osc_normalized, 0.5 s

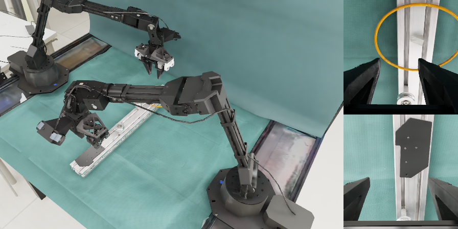R -165 -15 128, 0 2 -100, 1 100 2, 63. L 214 31 125, -2 1 -100, -1 -100 -1, 39. Camera -460 -528 815, 56 39 -73, 58 -81 1

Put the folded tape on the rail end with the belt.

[0.003, -0.002, -0.002, 0.000, 0.000, 0.000, -1.00, 0.003, 0.001, 0.003, 0.000, 0.001, 0.004, -0.24]
